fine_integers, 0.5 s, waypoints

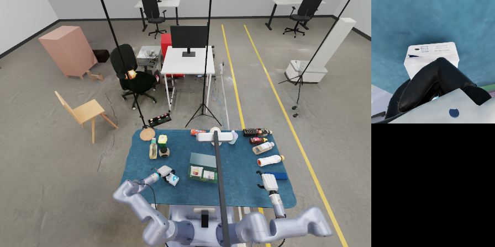R 319 -397 193, 40 47 -79, 88 3 47, 69, tips -23 85 129, -37 143 142, -32 79 89, -45 82 71, -59 81 57. L 374 234 48, -28 -39 -88, 81 -58 0, 62, tips -2 87 129, 13 139 146, 18 81 91, 33 83 75, 50 82 65. Camera -69 72 1285, 63 3 -77, 2 -100 -3
31935,-39685,19281,19357,22524,10239,6912,-2268,8500,12894,-3663,14264,14234,-3241,7935,8935,-4500,8177,7103,-5947,8112,5704,37443,23441,4813,25316,13026,-6454,6173,-218,8740,12851,1350,13950,14612,1769,8055,9070,3263,8297,7491,4961,8163,6493

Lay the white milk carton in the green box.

31931,-39692,19259,19369,22518,10247,7357,-2258,8544,12855,-3667,14183,14237,-3241,7935,8935,-4500,8177,7103,-5947,8112,5704,38703,16402,13720,22218,14301,-6041,1637,-217,8723,12867,1350,13949,14612,1769,8055,9069,3263,8298,7490,4961,8163,6493
